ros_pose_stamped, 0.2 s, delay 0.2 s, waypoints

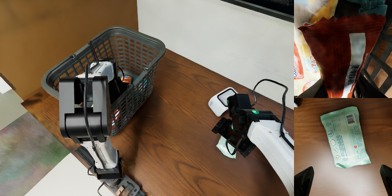R 374 -18 88, 29 -6 -96, -15 -99 2, 92. L 206 418 84, 4 -8 -100, 37 -93 9, 33. Camera -38 61 727, 46 37 -80, 63 -78 0
right_pose: {position: {x: 0.3737, y: -0.0177, z: 0.0882}, orientation: {x: 0.986, y: -0.073, z: 0.146, w: 0.019}}
right_gripper: {position: 0.0925}
left_pose: {position: {x: 0.2058, y: 0.4176, z: 0.0845}, orientation: {x: 0.981, y: 0.187, z: 0.014, w: 0.043}}
left_gripper: {position: 0.0334}

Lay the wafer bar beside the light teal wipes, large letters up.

right_pose: {position: {x: 0.3738, y: -0.0176, z: 0.0883}, orientation: {x: 0.987, y: -0.072, z: 0.146, w: 0.017}}
right_gripper: {position: 0.0930}
left_pose: {position: {x: 0.2118, y: 0.4237, z: 0.1035}, orientation: {x: 0.982, y: 0.180, z: 0.047, w: 0.031}}
left_gripper: {position: 0.0300}
